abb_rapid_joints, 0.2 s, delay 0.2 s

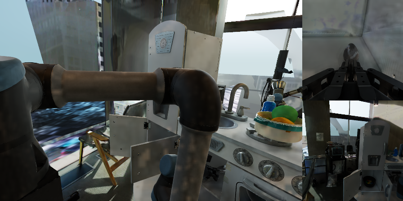R joints -225 0 94 -250 -79 -8, 594 -333 -230, 78 -49 -40, -51 -86 6, 7. Camera -66 -362 235, 84 49 -24, 51 -86 4
MoveAbsJ [-224.7,-0.1,94.4,-250.4,-78.5,-8.4], vmax, fine, tool0;
g_MoveTo 7.2;

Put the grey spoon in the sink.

MoveAbsJ [-221.4,0.0,113.0,-275.2,-95.5,-6.1], vmax, fine, tool0;
g_MoveTo 0.0;
